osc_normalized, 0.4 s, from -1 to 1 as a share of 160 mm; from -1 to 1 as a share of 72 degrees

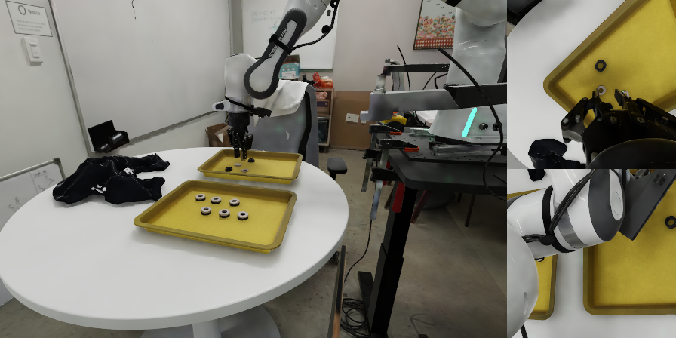R 660 -19 39, 0 0 -100, -76 65 0, 39. Camera 403 872 342, 21 -91 -36, -97 -22 -1

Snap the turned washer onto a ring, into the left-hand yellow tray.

[0.001, -0.004, -0.001, 0.000, 0.000, 0.000, 0.09]
